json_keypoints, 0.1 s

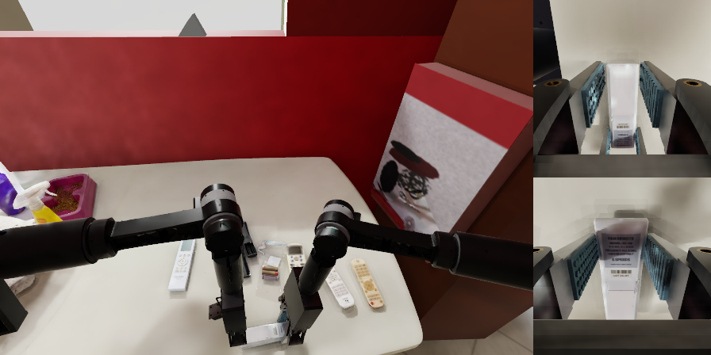R 360 -42 22, -4 19 -98, -99 -17 1, 39. L 341 70 74, -1 1 -100, 99 16 0, 31. Base. Camera 108 1 730, 77 0 -64, 0 -100 0
{"right": {"points": [364.5, -65.1, 139.5, 389.2, -37.5, 21.5, 330.9, -47.3, 21.9]}, "left": {"points": [341.7, 68.3, 194.0, 366.3, 74.0, 73.9, 315.8, 65.8, 74.1]}, "base": [0.0, 0.0, 0.000]}

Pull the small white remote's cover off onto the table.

{"right": {"points": [365.0, -64.6, 137.2, 370.4, -40.2, 19.4, 350.7, -43.6, 19.5]}, "left": {"points": [341.5, 68.3, 194.0, 367.2, 74.2, 74.0, 314.4, 65.6, 74.1]}, "base": [0.0, 0.1, 0.000]}
